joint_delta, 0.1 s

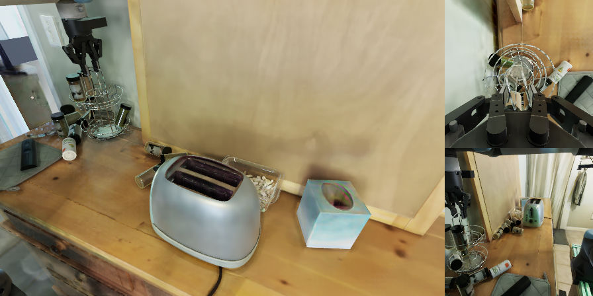R joints -174 -78 78 -92 -91 93, 573 195 268, 4 -1 -100, -100 -5 -4, 35. Camera 35 -561 526, 75 34 -57, 44 -90 5

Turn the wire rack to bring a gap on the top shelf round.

R497491510495502664500
